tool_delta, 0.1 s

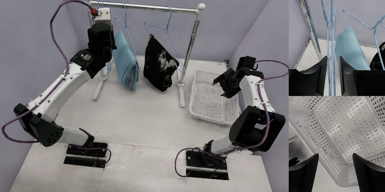R 422 672 500, 13 85 50, 59 34 -73, 68. L -159 435 598, -13 12 98, 99 2 13, 23. Camera 846, 2 83 55, 100 -2 0

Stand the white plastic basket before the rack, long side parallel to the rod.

R466526472499498532494 L500500500500500500499
